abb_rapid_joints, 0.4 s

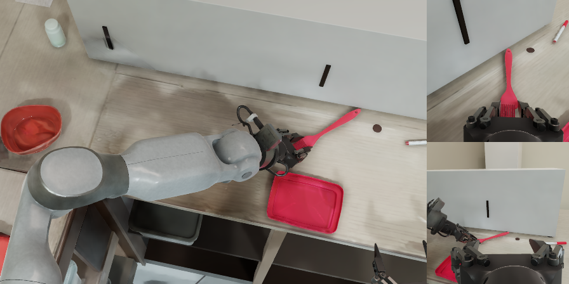R joints 67 -56 -103 136 51 -24 -16, 416 -333 203, 93 26 -26, 27 -96 0, 89. L joints 154 82 -91 -64 -104 15 -11, 672 -152 19, 54 -52 -66, -70 -71 -1, 32. Camera 121 -44 1170, 40 8 -91, 21 -98 0
T_ROB_R: MoveAbsJ [66.7,-55.6,-102.8,136.1,51.3,-24.2,-16.2], vmax, fine, tool0;
T_ROB_R: g_MoveTo 89.4;
T_ROB_L: MoveAbsJ [154.4,81.9,-91.3,-64.1,-104.1,14.9,-10.6], vmax, fine, tool0;
T_ROB_L: g_MoveTo 31.7;

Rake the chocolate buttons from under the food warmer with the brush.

T_ROB_L: MoveAbsJ [150.9,66.7,-88.4,-78.0,-101.8,12.2,-10.5], vmax, fine, tool0;
T_ROB_L: g_MoveTo 0.0;
